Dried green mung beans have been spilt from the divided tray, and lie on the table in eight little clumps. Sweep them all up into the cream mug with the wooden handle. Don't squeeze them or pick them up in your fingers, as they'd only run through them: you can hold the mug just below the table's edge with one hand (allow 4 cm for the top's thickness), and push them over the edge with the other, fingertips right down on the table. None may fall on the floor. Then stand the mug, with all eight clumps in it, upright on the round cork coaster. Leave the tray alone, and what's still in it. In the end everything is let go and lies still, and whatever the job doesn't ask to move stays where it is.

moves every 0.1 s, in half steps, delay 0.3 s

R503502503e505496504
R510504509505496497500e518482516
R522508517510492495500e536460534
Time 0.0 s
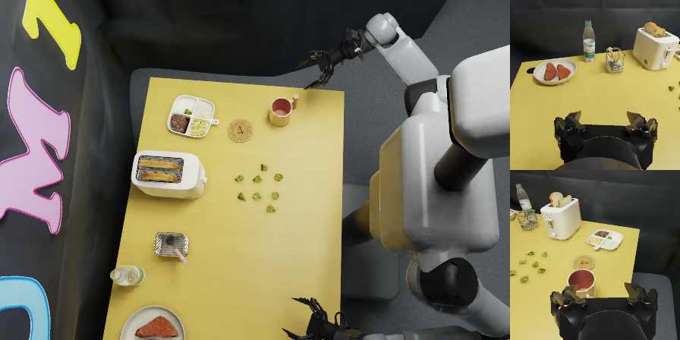C574 R537803422424561478472500596090e657780374 L519802227426560530535498594090e661756210

R530510524515488492500e551436551
R537514528516486490500e560414564
R537514528516482488500e560392577
R536516526515478486500e551374587
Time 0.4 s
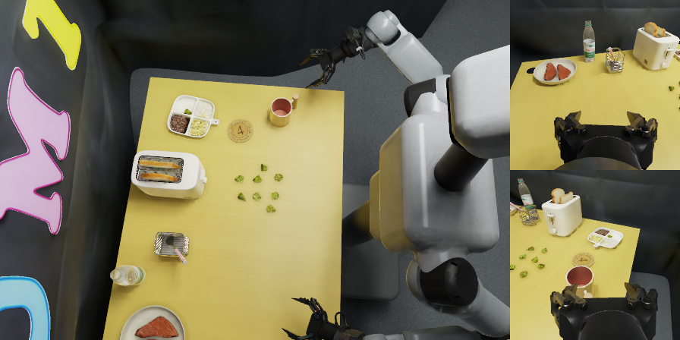C574 R540803424425562478469496595090e662775378 L519802227426560530535498594090e661756210

R530516518512476487500e539360593
R524518511510478488500e522350594
R518524501505478489500e501348594
R512530489502478488500e476352593
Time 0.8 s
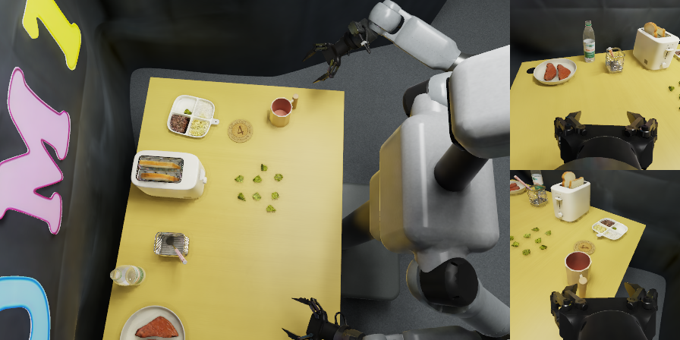C574 R545805429431568476457488590090e672754392 L519802227426560530535498594090e661756210

R508536481495482488500e456364589
R503542476493486489500e440380582
R504548474491490489500e430400573
R505550470490492491500e426420563
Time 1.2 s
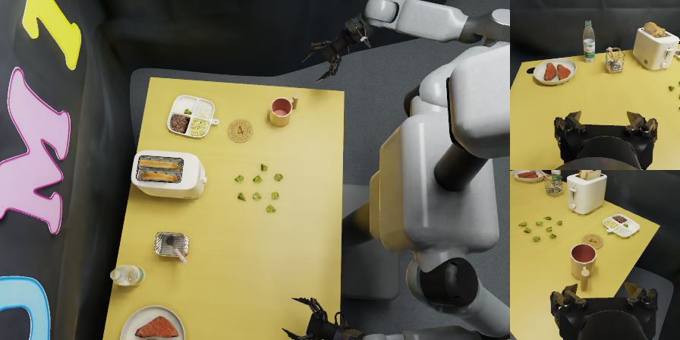C574 R546807429437571469445488583090e671726410 L519802227426560530535498594090e661756210

R504548472490494493500e428440551
R508546475490498493500e437458542
R508538481494500494500e451474529
R506524487495500494500e469486518
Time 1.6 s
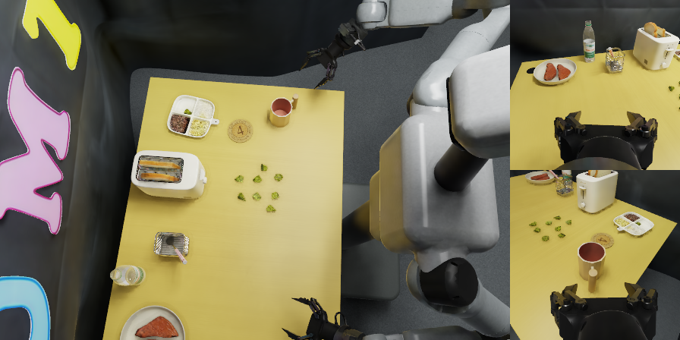C574 R545814425441571461440495580090e659708423 L519802227426560530535498594090e661756210

R504512493e485494508
hold
hold
hold
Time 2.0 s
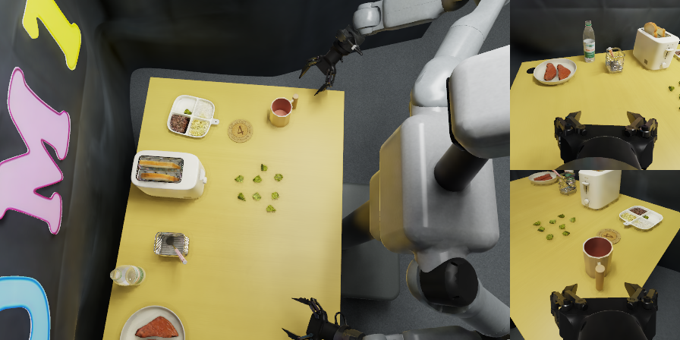C574 R546820422444571458440500580090e651702428 L519802227426560530535498594090e661756210

hold
R484516491500496500464
R470534481500494500464
R459548469500494500474
R458552466500494500492
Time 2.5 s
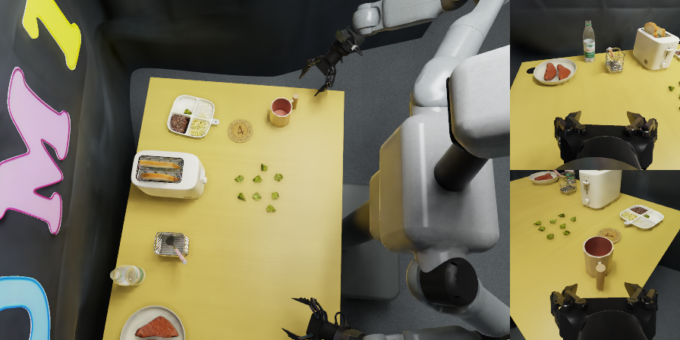C574 R546821422444571458440501580085e649703429 L519802227426560530535498594090e661756210

R469538472498494499500
R476532476498496499482
R475532480500498500482
R486520483500498500460
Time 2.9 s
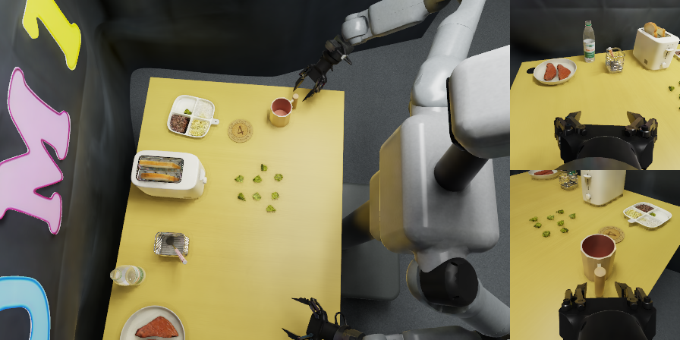C574 R538829417445571456438500578055e640706434 L519802227426560530535498594090e661756210

R495506490500498500460
R501500498500500500471
R501500498500500500479
R501500498500500500479
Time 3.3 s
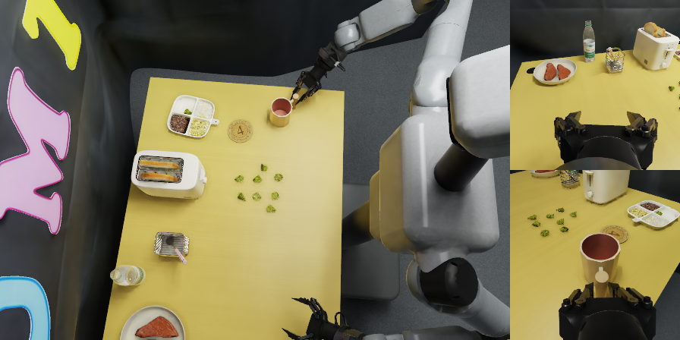C574 R535834414446571455437500577025e633708437 L519802227426560530535498594090e661756210

R501500498500500500479
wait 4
R504482501
R506464500
R506442502
R506432502
R501454502
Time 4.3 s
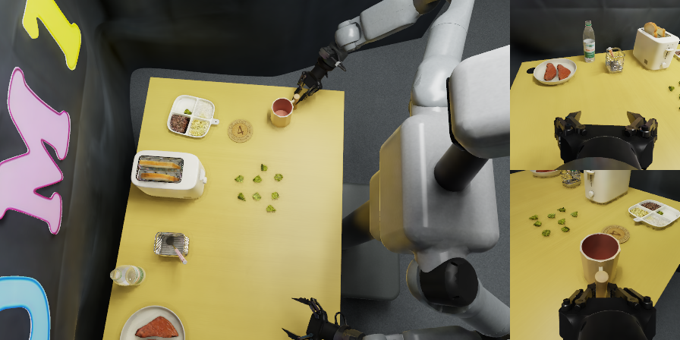C574 R536833414446572455437501577022e636708436 L519802227426560530535498594090e661756210

R499482504
hold
hold
hold
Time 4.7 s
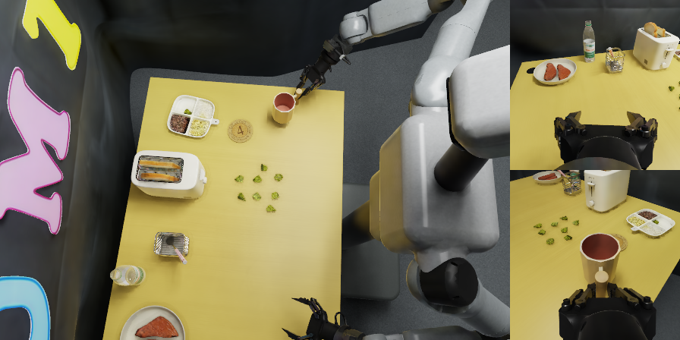C574 R537823414446571456437500578022e644705432 L519802227426560530535498594090e661756210

R522498488 L490502518499500496460
R543498475500498500490 L480504538498500491460
R560500468500496500490 L471500554498502491460
R565500465 L470500558499502489460e428432353
R567500466498498499490 L481508557498504487469e409418347
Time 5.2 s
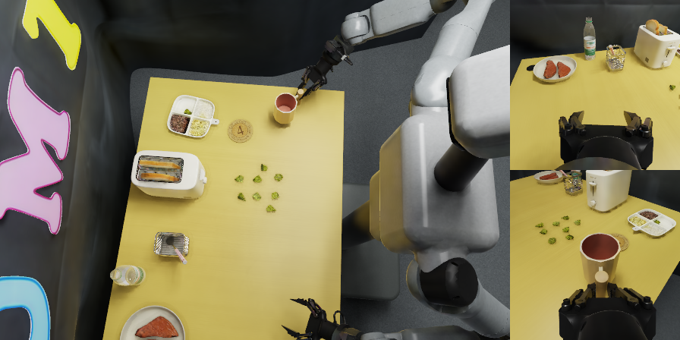C574 R539823412446571455436500577022e646704431 L518803228427563529534497594069e658756207

R567500464498496499490 L484512558498504487482
R567502466 L478508558500502487495
R567500464500496500490 L473504561500502487500e363468414
R542500477 L485502537498504493500e404468444
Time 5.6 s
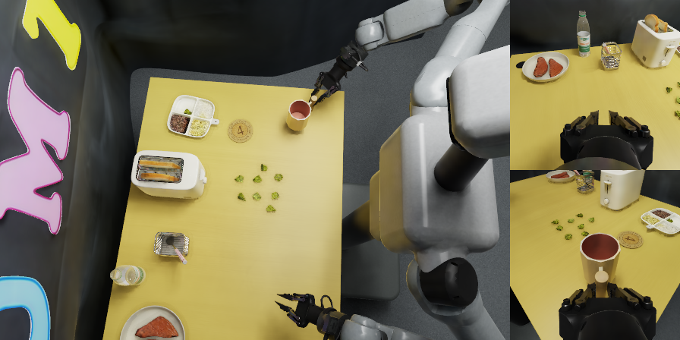C574 R553823405448571453433500575022e653700426 L511804240433569528533494594017e640747182

R542500477 L485504537498504493500
R553498470500498500490 L481508549497500489500
R568500462499496498490 L472504556497500489500e364498473
R542500479 L481502536500502494500e401472476
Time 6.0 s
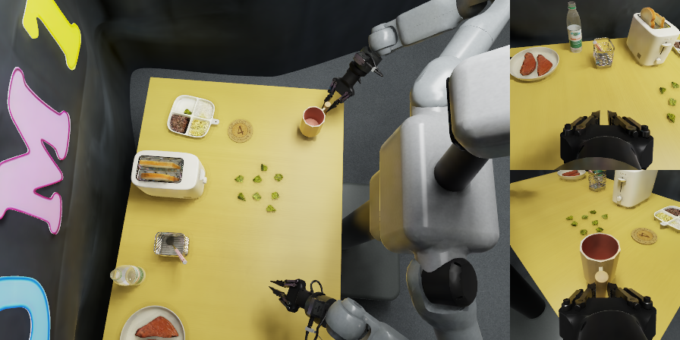C574 R562823400449571452432500573022e658697422 L507804248438573528534493594017e620742170

R542500477498498499490 L486506531498502493500
R553498470 L487512548498500487500
R568500462498498499490 L481506563500500487500e399542522
R542500477 L485502537
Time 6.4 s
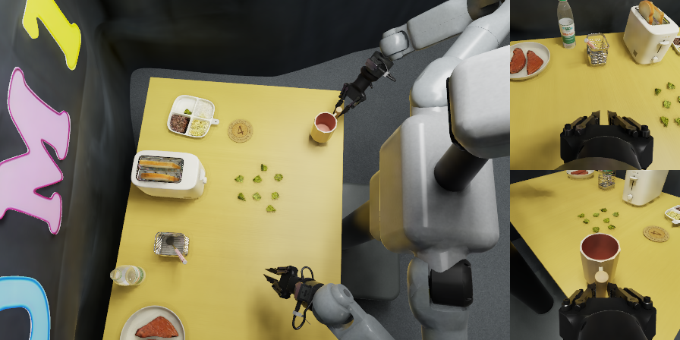C574 R573823394450572451430500571022e662693418 L504805257443578527533491594017e600742166

R542500477500498500490 L493504538499500496500
R553498470 L499512550499500489500e432534530
R568500462498498499490 L499512565500502487500e418534538
R540500477e528498469 L491506535498500493500
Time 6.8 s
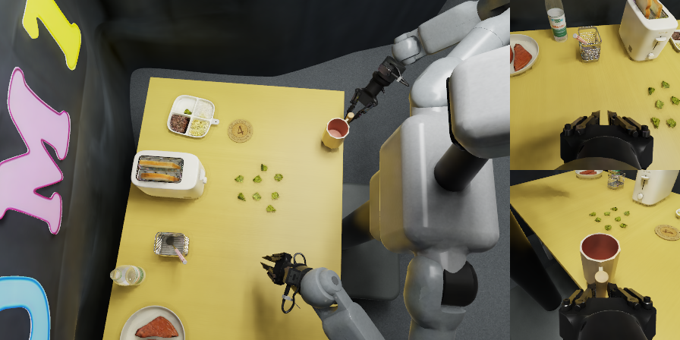C574 R583823389451571450428500570022e666690414 L501807266449582526532490594017e585750170

R540500477501498498490e530498463 L502508540500500494500
R549498471 L511514547498500491500e448526534
R564498463498498501490 L516514563500502487500e438522540
R540498479 L504508535498500493500
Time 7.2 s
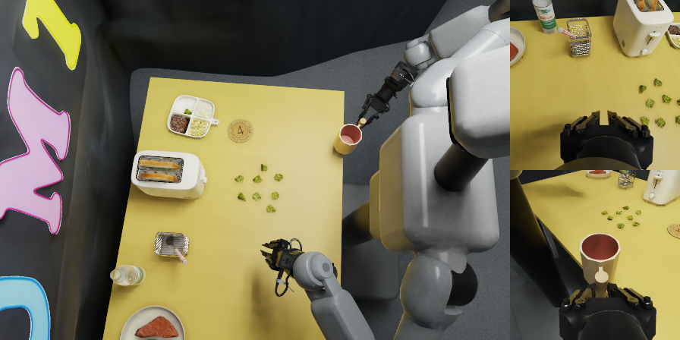C574 R593823383453571448426500568022e670688408 L501809276455586526531488594017e573756176

R538512478501500498490e527508466 L509510538500500494500
R544520465500498500490e533518460 L517516549498498491500e452512535
R548522458498498499490 L521516561499500489500e440508540
R526540464 L519516556499500489500
